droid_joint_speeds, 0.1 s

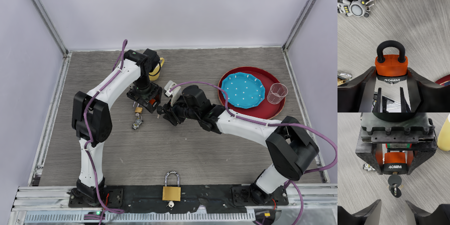R joints 45 91 55 5 -11 -8, 298 30 126, 46 73 -51, 85 -53 1, 41. L joints -27 119 108 -78 0 -85, 341 90 115, 1 -1 -100, 84 -54 2, 48. Camera -173 7 954, 49 2 -87, -1 -100 -3

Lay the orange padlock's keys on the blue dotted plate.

[0.00, 0.00, 0.00, 0.00, 0.00, 0.00, 0.52, 0.00, -0.01, -0.01, 0.01, 0.00, 0.00, 0.96]
